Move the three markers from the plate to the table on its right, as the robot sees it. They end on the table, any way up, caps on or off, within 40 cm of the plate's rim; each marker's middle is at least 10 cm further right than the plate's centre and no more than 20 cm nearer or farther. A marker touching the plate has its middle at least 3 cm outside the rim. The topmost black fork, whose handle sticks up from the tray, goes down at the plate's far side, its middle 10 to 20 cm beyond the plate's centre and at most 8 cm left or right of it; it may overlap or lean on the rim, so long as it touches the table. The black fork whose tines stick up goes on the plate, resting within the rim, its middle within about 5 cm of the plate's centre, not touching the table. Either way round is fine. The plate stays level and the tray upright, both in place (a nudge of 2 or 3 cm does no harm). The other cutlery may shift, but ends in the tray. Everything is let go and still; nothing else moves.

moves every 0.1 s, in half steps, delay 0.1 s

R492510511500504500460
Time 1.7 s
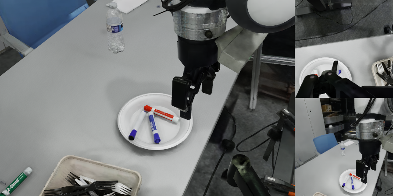C545 R527620361507599490443496418088e632509352

R485520520500508500460
R470540540498518500460
R458554557498528498460
R443574575498544498468
R432584585497558495478
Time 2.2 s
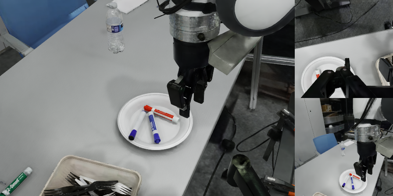C545 R524625365506599489436496423048e628509354

R423588592497568494488
R416590593495574493500
R415588591495578493500
R415586587495580493500
R415584585495582495500
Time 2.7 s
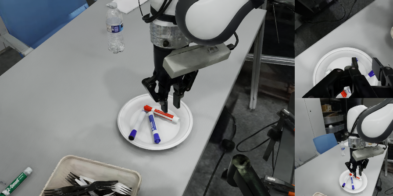C545 R514641382503599485410497457031e611514364

R413584585495582495500
R412592583492582497500
R410600582492580497500
R420610566492568497500
R429616549494556497500
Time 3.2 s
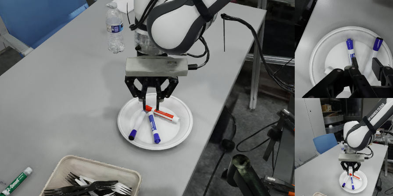C545 R503658397498599483400499505031e594523373

R444604525494540499500
R454590510496526499500
R464566501498516502500
R468548498498510502500
R471534494498508502500
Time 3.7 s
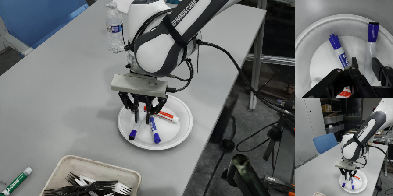C545 R497676402496598482403501524031e583534379

R477528491498506502500
R481524491498506502500
R481516493498506502500
R480506495498506502500
R478500497498506502500
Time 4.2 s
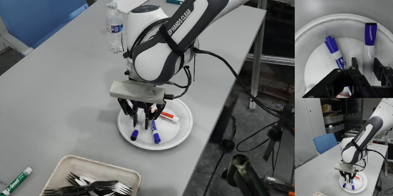C545 R497680401496598482403501525031e580537380

R478498497498506502500
R480498497
R484500496
R490502497
R496502497
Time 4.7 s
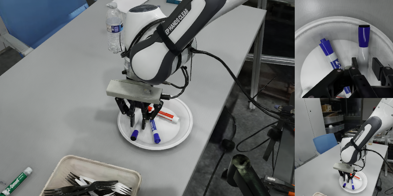C545 R494680401495598481404500527031e580537380

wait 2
R504498501
R504498501
R504498501
R504496501
R504496503
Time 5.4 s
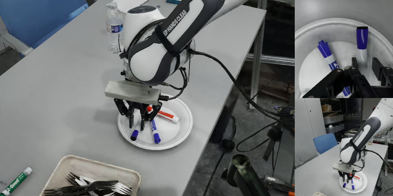C545 R494681400495598481404500527031e579538380

R504496503
R502498502
hold
hold
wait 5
R504498499502494500468
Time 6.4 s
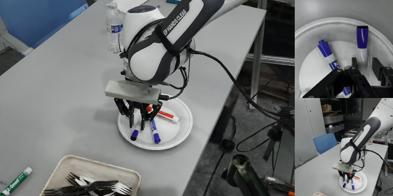C545 R494681400495598481404501527031e579538380

R508498497502490500468
R508498497502490500473
R508498499502492500481
R508498499502492500481
R508498499502492500481
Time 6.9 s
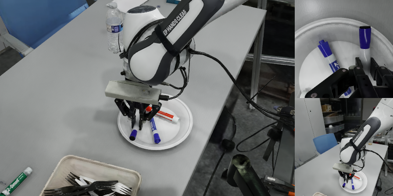C545 R494681400495598481404501526019e579538380

R508498499502492500490
R508498499502494500490
R508498501
R508498501
R508498501
R508498501
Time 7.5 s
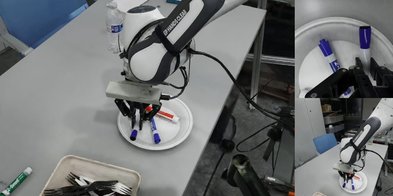C545 R494680400496598481403500524019e579538380

R506500501
hold
hold
hold
hold
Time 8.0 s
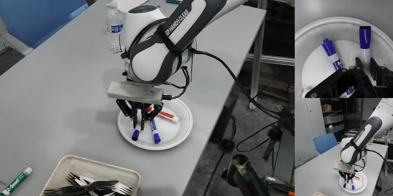C545 R495680400496598481403501523019e580537380

hold
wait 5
R500484502
R500468502
R508442513500498500490
R517420523500496500490
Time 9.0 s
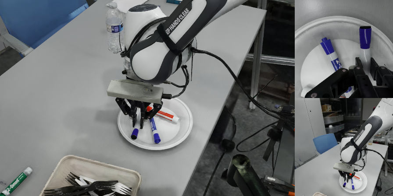C545 R494679401495598482403499524019e581536380

R547420551500482498490
R572430577502470498490
R595458600506454499490
R608482610508442499490
R612498611508432499490
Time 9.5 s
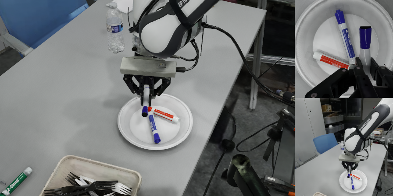C545 R503667414496599486400497508019e588530381

R608504608510426499490
R602504607512424502490
R596502608512424504490
R594502608512426504490
R594502610512430504490
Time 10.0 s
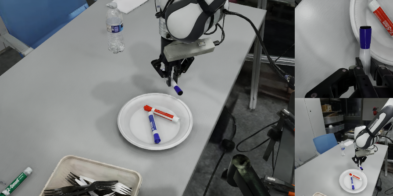C545 R523669437501600493407499462019e595528387

R585518601510442503490
R574534589508452503490
R548552559506468503490
R525566538502480502490
R503568519500488502490
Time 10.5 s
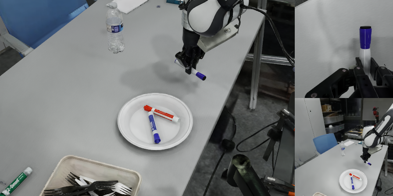C545 R539672455501600500423500436019e600528393

R492566511500492500490
R489554509
R486544512
R484530514
R484518516
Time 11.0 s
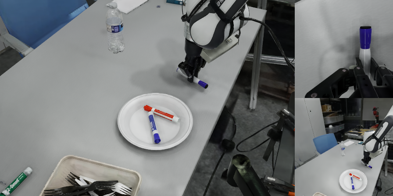C545 R541682455501600500425500433019e597532397

R484512516
R484510516
R484510516
R484510514
R486510512
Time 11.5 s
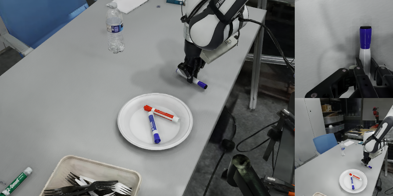C545 R540682455501600500426500433019e597533398

R491510509
R495508503
hold
hold
R500496498
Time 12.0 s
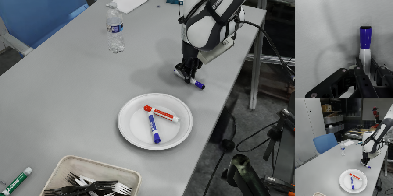C545 R539684457501600500426500432019e596535399

R500494498
R503494496
R503496496
R503496496
R503496496500500500514
R503496496500500500513
R503478496500500500513
R503460496500500500505
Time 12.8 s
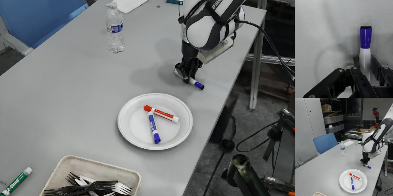C545 R538684457500600500426500432029e596535399

R496430483498504500500
R492408473498506500500
R469410433498516500500
R452424394498528500500
R437454360496538499500
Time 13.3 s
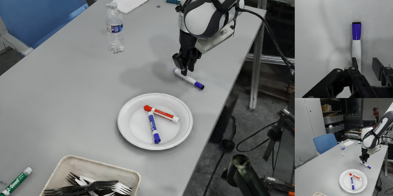C545 R535673455501600500425501434032e598530394

R431478341496546499500
R429492341494550499500
R433498345494554499500
R434496351494556499500
R433496355494554499500
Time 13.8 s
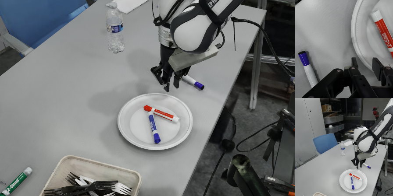C545 R519668427501600499411501453032e594526382

R438510366494548499500
R440524377494542499500
R458546411494532499500
R472568444496526499500
R481574475496518501500
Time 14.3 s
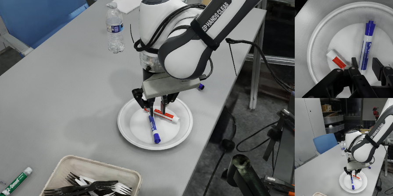C545 R508670403502600497404501473032e589527375

R483574494498516502500
R484562502497512504500
R482550501497512504500
R484534502497512504500
R484522502497510504500
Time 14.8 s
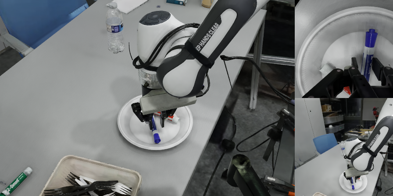C545 R508680401503600496403502476032e584531376

R486514502499510504500
R486512502499510504500
R488512502499510504500
R488512502499510504500
R490510501498508502500
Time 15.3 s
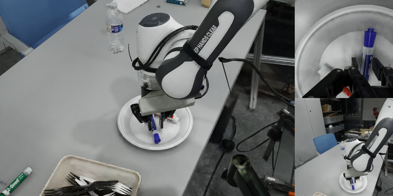C545 R507681401502600496403501477032e583533376

R494508501500506502500
R496506501
hold
hold
hold
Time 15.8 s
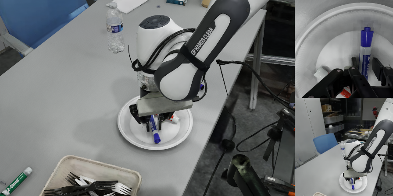C545 R506683401501600495402500480032e582534377

hold
hold
hold
hold
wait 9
R502498498500502500467
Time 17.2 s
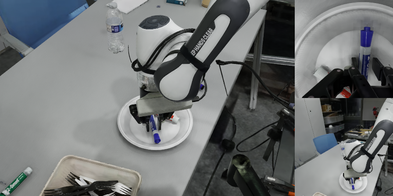C545 R506683401501600496402500480032e582534376

R502498498500504500467
R502498498500504500472
R502498498500502500482
R502498498500502500483
R502498498500502500483
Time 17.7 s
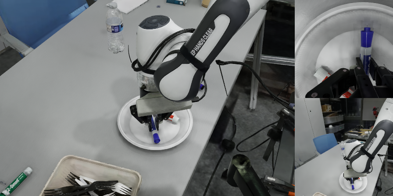C545 R506683401501600496402500482017e582534376

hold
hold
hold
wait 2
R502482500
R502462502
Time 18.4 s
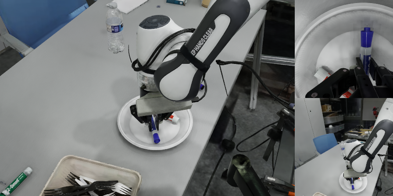C545 R506683401501600496402500482017e582533376

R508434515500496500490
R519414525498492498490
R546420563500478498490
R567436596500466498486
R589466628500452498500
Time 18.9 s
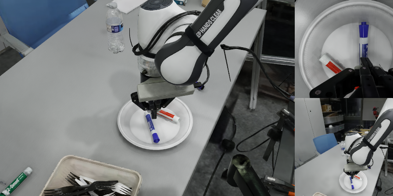C545 R507671406499600497402499479002e588528375

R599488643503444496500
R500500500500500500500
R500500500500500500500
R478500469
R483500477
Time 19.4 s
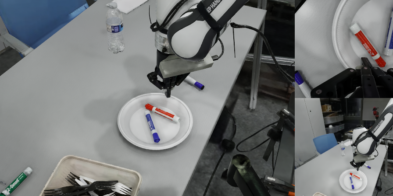C545 R516668420499600497406498467000e594525379

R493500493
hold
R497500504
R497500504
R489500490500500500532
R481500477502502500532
